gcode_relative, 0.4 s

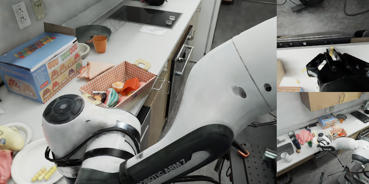R 653 204 221, 9 -5 -99, 24 97 -3, 25. Camera 446 450 819, 16 -75 -65, -98 -21 0

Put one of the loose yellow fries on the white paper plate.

G91 G1 X0.5 Y0.7 Z-4.4 A-0.1 B0.1 C0.0 S25.4
